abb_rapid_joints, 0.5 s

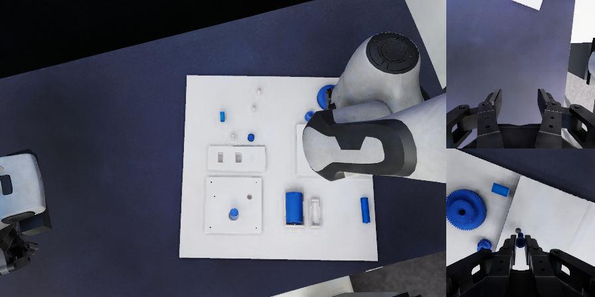R joints -15 5 10 -156 -1 161 39, 397 -279 65, 0 1 -100, -100 -3 0, 11. L joints -9 -40 9 -154 6 112 40, 326 256 304, -3 -1 -100, -100 -1 3, 44. Camera 166 19 990, 27 -8 -96, -28 -96 0
T_ROB_R: MoveAbsJ [-14.5,4.6,9.6,-156.4,-0.8,160.6,39.1], vmax, fine, tool0;
T_ROB_R: g_MoveTo 11.5;
T_ROB_L: MoveAbsJ [-8.5,-40.3,9.0,-153.7,5.6,111.7,40.2], vmax, fine, tool0;
T_ROB_L: g_MoveTo 44.4;

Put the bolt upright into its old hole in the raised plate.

T_ROB_R: MoveAbsJ [-15.3,5.4,9.5,-156.1,-2.4,161.2,39.2], vmax, fine, tool0;
T_ROB_R: g_MoveTo 0.0;
T_ROB_L: g_MoveTo 44.5;
